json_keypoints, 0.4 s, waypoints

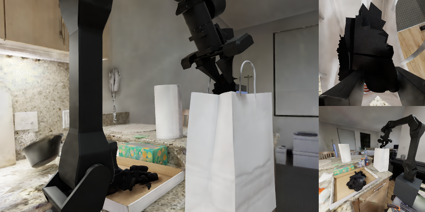R 368 -91 372, 45 -22 -86, -35 -94 5, 23. Camera -152 -265 326, 81 59 -3, 59 -81 -2
{"arm": {"points": [314.1, -65.1, 475.7, 376.0, -70.8, 370.8, 361.0, -111.1, 373.0]}}

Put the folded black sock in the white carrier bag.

{"arm": {"points": [321.4, -66.9, 441.9, 372.9, -79.4, 333.7, 366.6, -98.8, 334.9]}}
